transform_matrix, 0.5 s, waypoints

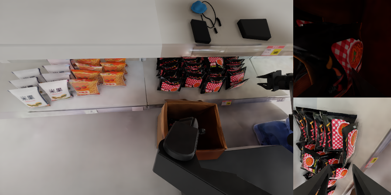R 556 -201 185, 51 15 -85, -81 -26 -53, 40. L 299 290 29, -11 0 -99, -99 10 11, 33. Camera 245 573 820, 35 -13 -93, -10 -99 10
right matrix: 0.299 -0.809 0.506 0.556 -0.954 -0.257 0.152 -0.201 0.007 -0.529 -0.849 0.185; gripper: 0.040
left matrix: -0.098 -0.989 -0.113 0.299 -0.995 0.098 0.003 0.290 0.008 0.113 -0.994 0.029; gripper: 0.033

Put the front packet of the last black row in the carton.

right matrix: 0.300 -0.808 0.507 0.556 -0.954 -0.257 0.154 -0.201 0.006 -0.530 -0.848 0.185
left matrix: -0.101 -0.988 -0.118 0.298 -0.995 0.101 0.006 0.290 0.006 0.118 -0.993 0.028; gripper: 0.031
